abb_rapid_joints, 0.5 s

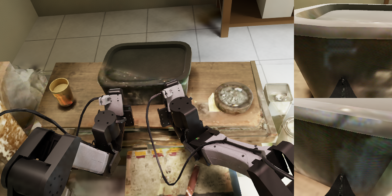R joints 40 150 110 26 15 4, 568 89 44, 89 39 -24, 41 -91 0, 0. L joints -14 130 60 64 -18 0, 560 241 53, 99 6 -10, 6 -100 -1, 0. Camera 0 7 722, 63 16 -76, 10 -99 -13
T_ROB_R: MoveAbsJ [40.3,150.0,109.9,25.6,15.4,3.9], vmax, fine, tool0;
T_ROB_R: g_MoveTo 0.0;
T_ROB_L: MoveAbsJ [-13.9,130.0,60.3,64.0,-18.1,-0.4], vmax, fine, tool0;
T_ROB_L: g_MoveTo 0.0;

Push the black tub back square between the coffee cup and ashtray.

T_ROB_R: MoveAbsJ [37.8,150.8,110.9,25.5,14.3,3.7], vmax, fine, tool0;
T_ROB_L: MoveAbsJ [-13.7,130.0,61.6,63.5,-14.9,-0.3], vmax, fine, tool0;
